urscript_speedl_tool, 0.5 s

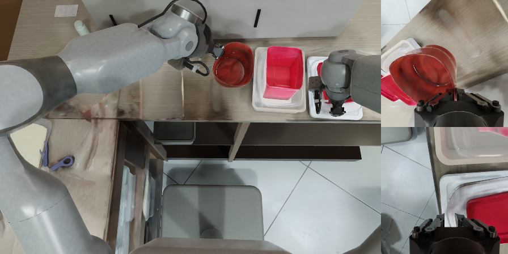R 439 890 323, 35 94 -4, 14 -1 99, 23. L 48 716 464, 41 85 34, -77 13 63, 6. Camera 918, -7 95 30, 100 7 0

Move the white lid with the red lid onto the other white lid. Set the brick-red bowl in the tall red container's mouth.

speedl(in_tool([-0.005, 0.000, -0.021, 0.00, 0.00, -0.01]), a=5) # right
rq_move(182) # right
speedl(in_tool([-0.043, -0.047, 0.046, -0.09, -0.01, -0.26]), a=5) # left
rq_move(255) # left
